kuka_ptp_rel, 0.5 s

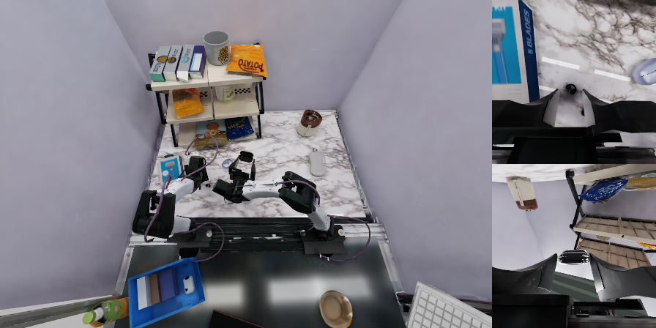R joints 71 123 81 -25 78 -114, 305 45 163, 95 -25 -20, 26 97 0, 69. L joints -11 77 27 -1 -17 -20, 293 293 30, 65 19 -74, 27 -96 -1, 46. Camera -166 47 964, 49 0 -87, -1 -100 0

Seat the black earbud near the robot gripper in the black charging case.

R: GRIP(27.5)
L: PTP_REL {A1 -0.26, A2 -2.02, A3 1.54, A4 -3.65, A5 -0.14, A6 -0.18}
L: GRIP(46.5)
